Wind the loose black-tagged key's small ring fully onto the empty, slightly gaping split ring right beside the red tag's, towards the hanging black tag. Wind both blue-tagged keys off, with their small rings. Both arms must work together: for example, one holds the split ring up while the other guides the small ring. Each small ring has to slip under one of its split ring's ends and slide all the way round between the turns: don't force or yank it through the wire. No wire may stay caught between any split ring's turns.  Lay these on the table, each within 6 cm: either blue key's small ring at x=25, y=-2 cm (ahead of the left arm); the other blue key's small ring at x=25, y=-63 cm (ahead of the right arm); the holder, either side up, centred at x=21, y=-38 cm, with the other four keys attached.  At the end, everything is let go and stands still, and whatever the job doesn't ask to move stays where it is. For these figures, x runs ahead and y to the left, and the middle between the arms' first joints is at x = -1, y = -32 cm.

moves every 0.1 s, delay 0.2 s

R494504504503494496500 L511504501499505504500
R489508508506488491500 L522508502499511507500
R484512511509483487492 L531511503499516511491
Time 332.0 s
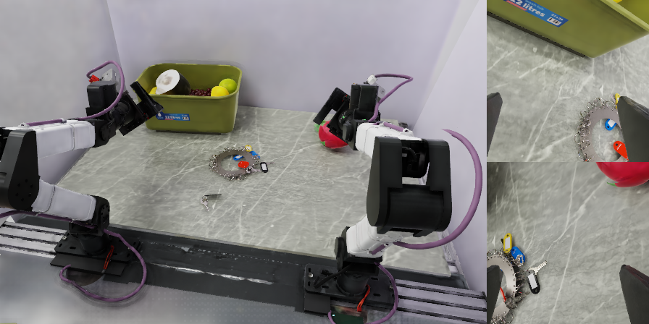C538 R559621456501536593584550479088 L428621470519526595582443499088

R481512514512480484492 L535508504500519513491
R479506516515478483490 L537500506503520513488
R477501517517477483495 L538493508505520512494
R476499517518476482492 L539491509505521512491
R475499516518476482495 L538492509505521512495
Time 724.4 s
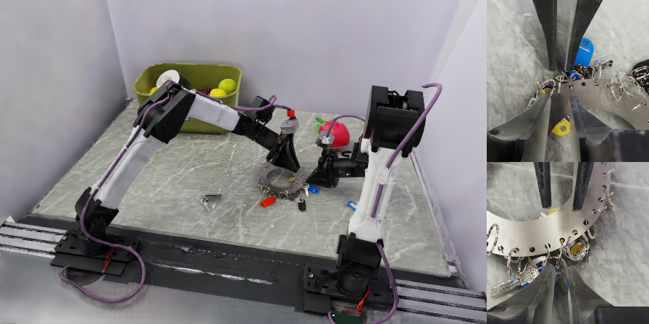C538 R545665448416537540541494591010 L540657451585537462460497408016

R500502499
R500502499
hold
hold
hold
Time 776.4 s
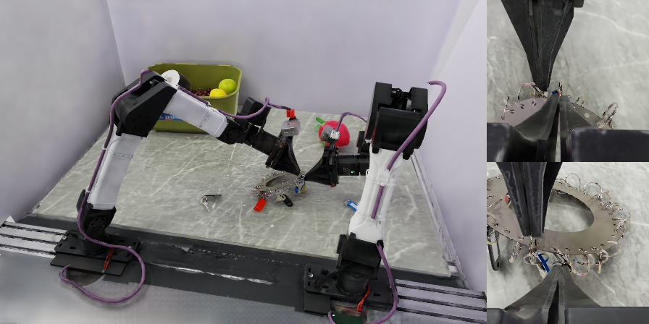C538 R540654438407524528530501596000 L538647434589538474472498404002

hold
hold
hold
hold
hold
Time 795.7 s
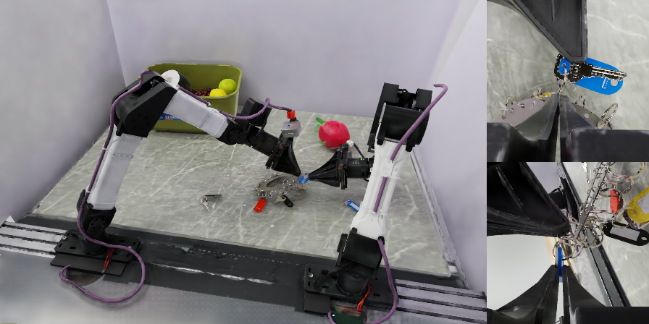C538 R542647432406521527518597486004 L538647433588538472471499404002

R499496509498501504497 L503498499499508500499
R500496509499501504497 L503499499499508499499
R500496509499501504497 L503499498499507499499
R499497508498501504497 L503500497499506499499
R499497506499501503497 L502500496498505499499
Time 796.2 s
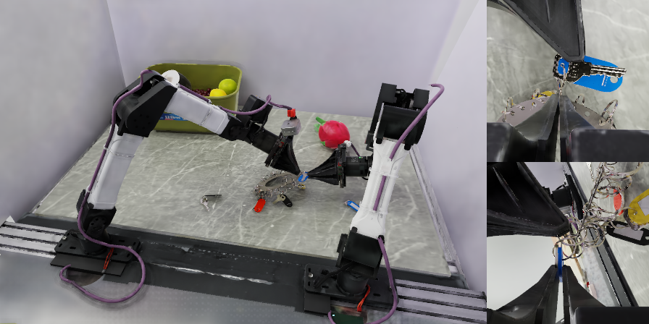C538 R541647433405521524517597482004 L537646435587539470468499405002

R499497506500501503497 L503500496498505499499
R499498506500501503497 L502500496498504499499
R499498506500501503497 L502500496498503499499
R499498505500502503497 L501499495
R499497504501502502497 L501498496
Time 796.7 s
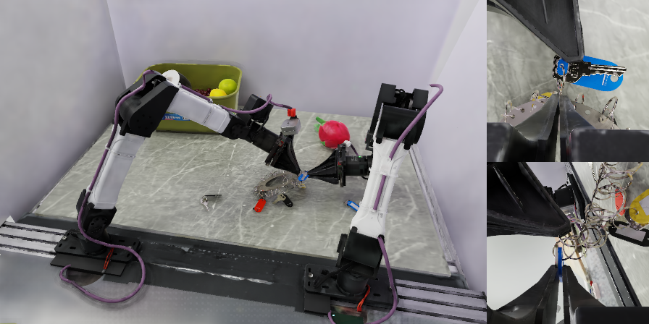C538 R541647433405520524516597480004 L538647435586538467465499406002

R500496504502502502497 L501498497
R500497504502502502497 L501498497
R500497503 L501499497
R500497503 L501499497
R500498503 L501499497
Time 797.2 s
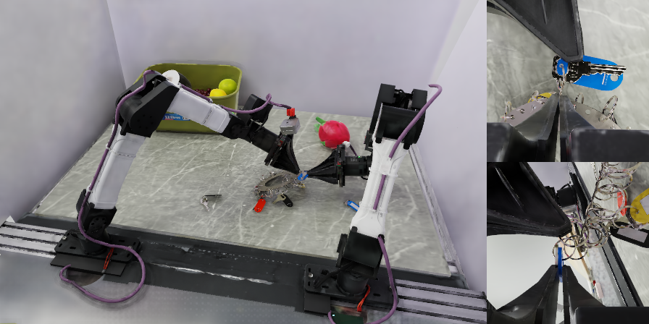C538 R541647434405519524515597480004 L537647435586538466464498407002

R500498503 L501499497
R500498502 L501499497
R500498502 L501499497
R500498502 L501500496
R500499501 L501500497
L501500496
L501500496
L501500497
L501500497
L500500497
L500500497
L500500497
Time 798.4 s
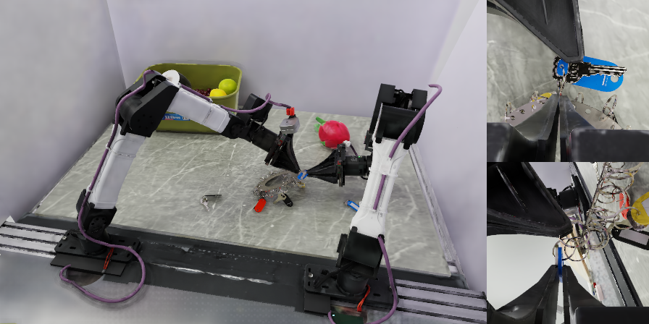C538 R541646434405518525514597481004 L537646436587537467465499406002

L500500497
L500501497
L500501497
L500500497
R499498501 L500501497
R498497502 L500501497
R497497504 L500500498
R496497505 L500501498
R496497507 L500501498
R496496508 L500501497
R497496508 L500500497
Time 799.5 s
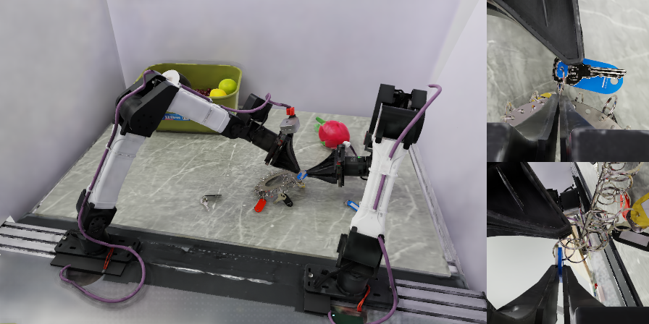C538 R541646435405518525513597480004 L537646436587537467465498406002

R498497508 L501500496
R498496507503499499497 L501500495
R498496507503499499497 L501500495
R498496507503499499497 L501500495
R498496507503499499497 L501500495
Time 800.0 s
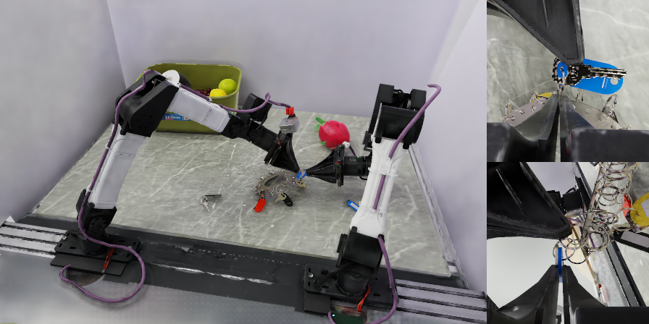C538 R540646435405518525512597478004 L537646437587537467465498406002

R498496507503499499497 L501500495
R498496507503499499497 L501500495
R498496507503499499497 L501500495
R499496507503499499497 L501500495
R499496507503499499497 L501500495
R498496507503499499497 L501500495
R498496507503499499497 L501500495
R498496507503499499497 L501500495
R499496507503499499497 L501500495
R501497508504499498497 L501500495500503500499
R503498508505499498497 L501500495500504500499
R505499508506499498497 L501500495500506500499
R508500508507498498497 L501500495500507500499
R510501507507498498497 L501501494500509500499
R510502504507498498497 L500502492499510500499
R510502501505498497497 L498502490499511500499
R511501500504499497497 L497501490498511500499
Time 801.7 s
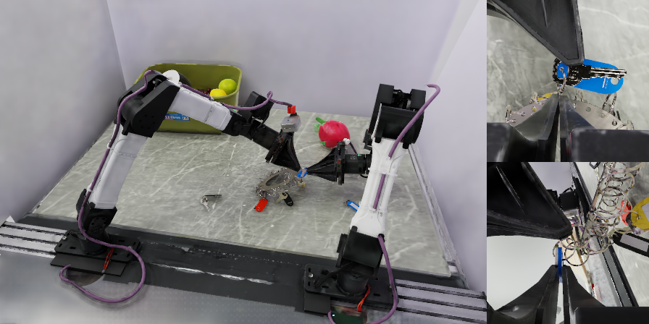C538 R541646436405517525513598483004 L538646438586538467464500407002

R510501501502499497497 L495501490498509500499
R509503501501499497497 L495502490497508500499
R507504502501498497497 L493503491497506501499
R507504502501498497497 L493504491496506501499
R507504502501499497497 L494504492496505501499
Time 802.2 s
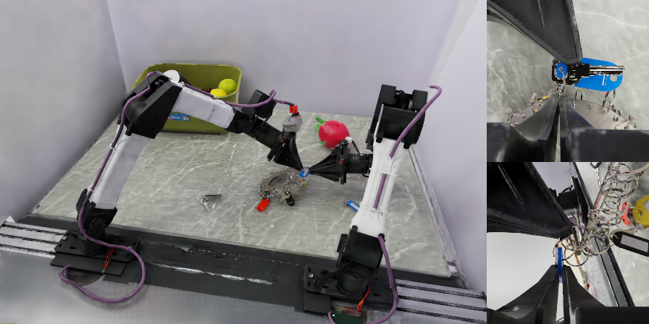C538 R543645436404516525513598486004 L539645438585538463459502409002

R507505502502499497497 L494504492495504502499
R507505502502499497497 L494504492495504502499
R507505502502499497497 L494504492495504502499
R507505502501499497497 L494504492495504502499
R507505503501499497497 L494504492495504502499
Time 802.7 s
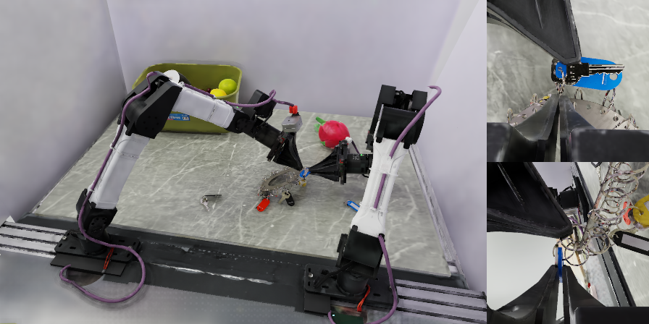C538 R543645436404515525512598486004 L539645438585538462458503409002

R507505503501499497497 L494504492495504502499
R507505503501499497497 L494504493495504502499
R507505503501499497497 L494504493495504502499
R507504503502499496497 L494504493496504502499
R507504503502499496497 L494503492496504502499
R507504503502499496497 L494503493496503502499
R507504503502499496497 L494504493496503502499
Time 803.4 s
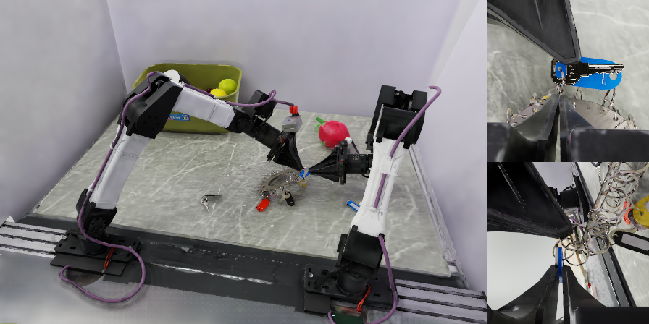C538 R542645436404515525512598486004 L539645437584538462457503410002

R508505502504499496497 L493504493495503502499
R508505502507499495497 L493504494495503502499
R509505501510499494497 L492504495495503502499
R509505500512499493497 L492504495495503502499
R510504500514499493497 L491503496496503502499
R509504499515499493497 L491503496496503502499
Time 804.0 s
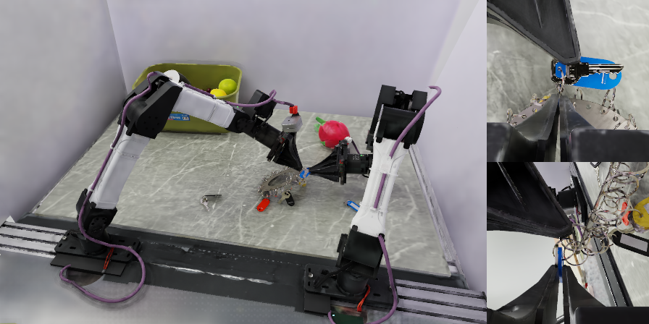C538 R543646436404515525513599489004 L539646437584538462457503410002

R509503498515499493497 L491503496496503502499
R509503497515499492497 L490503497495503502499
R509502497513500493497 L490502497495503502499
R508501498510500494497 L491502497495503502499
R508502499508500494497 L491503498496502502499
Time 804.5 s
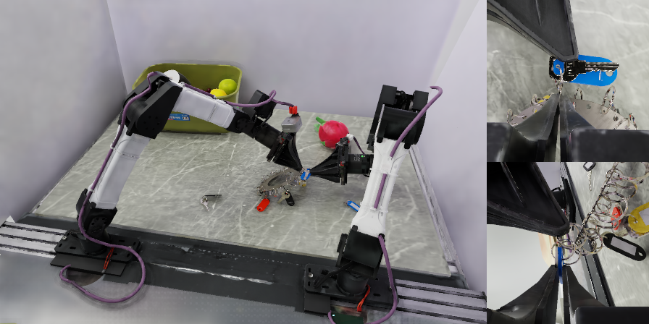C538 R543646435405515526516599500004 L539646437584537461456503410002

R508502499507500495497 L491503499496502502499
R508502499507500495497 L491503499496502502499
R507502499506500495497 L491503499496502502499
R507502499504500496497 L491504499496501503499
R506502499504500496497 L491504499496501503499
